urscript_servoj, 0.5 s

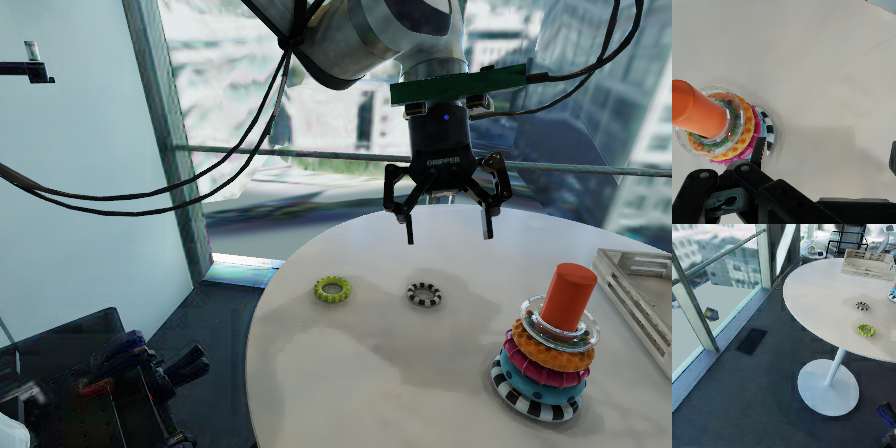R joints -8 21 -2 -103 -32 106 -36, 545 -222 197, -31 -49 -82, -69 71 -15, 88. Camera 200 -431 426, 55 69 -47, 78 -62 0
servoj([-0.1413, 0.3651, -0.0294, -1.8043, -0.5650, 1.8578, -0.6281])
rq_move(0)

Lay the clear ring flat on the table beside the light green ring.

servoj([-0.1577, 0.5994, -0.0456, -1.5102, -0.6653, 1.8100, -0.8830])
